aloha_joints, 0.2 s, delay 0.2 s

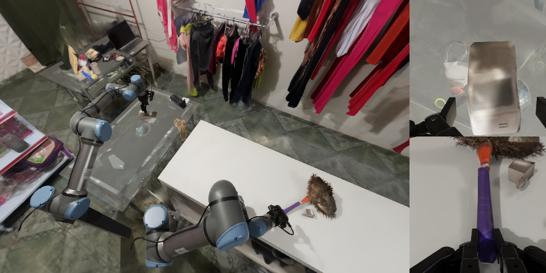R joints -160 -136 -114 34 103 -10, 170 -992 18, 48 -66 -58, -81 -59 0, 20. L joints -95 -154 -34 -82 90 74, 854 93 33, 0 0 -100, -98 -18 0, 88. Camera -160 -572 1163, 58 9 -81, 16 -99 0
[-1.661, -2.690, -0.592, -1.427, 1.569, 1.285, 1.00, -2.795, -2.375, -1.997, 0.589, 1.801, -0.182, 0.23]

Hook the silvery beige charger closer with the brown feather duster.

[-1.661, -2.690, -0.592, -1.427, 1.569, 1.285, 1.00, -2.792, -2.379, -1.996, 0.596, 1.798, -0.180, 0.69]
